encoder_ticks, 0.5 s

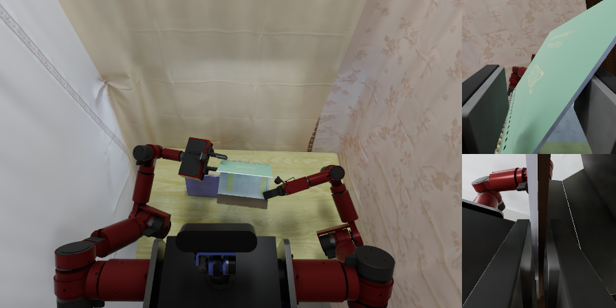R joints 138 -81 67 75 -75 88 6, 304 -155 315, -26 95 -16, 38 -5 -92, 4. L joints -126 -112 104 -88 -85 84 67, 387 12 410, -28 -95 15, -94 24 -26, 39. Camera -97 -36 1229, 54 1 -84, 0 -100 -1
3613,1131,2811,2906,1191,3054,2120,4,616,778,3227,1044,1079,3007,2814,39

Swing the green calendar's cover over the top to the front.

3613,1131,2811,2906,1191,3054,2120,0,624,787,3243,1033,1085,3042,2953,46
